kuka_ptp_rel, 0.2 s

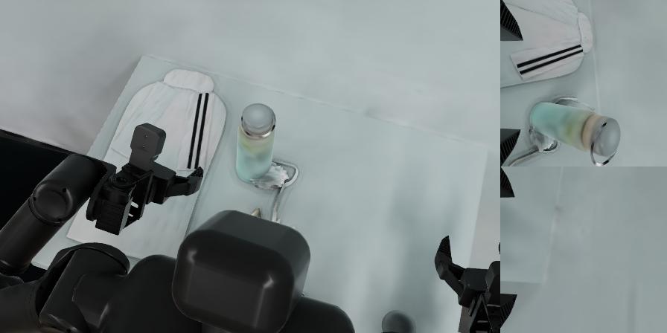R joints 24 -8 -48 -161 -26 61 37, 369 -347 957, 94 22 -25, 23 -97 2, 94. L joints 4 48 23 -153 126 65 77, 367 229 946, 80 -14 -59, -18 -98 -2, 91. Camera -218 -100 2011, 49 16 -86, 30 -95 0

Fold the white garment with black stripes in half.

L: PTP_REL {A1 1.07, A2 0.73, A3 3.75, A4 1.10, A5 1.12, A6 5.60, A7 -3.69}
L: GRIP(49.7)
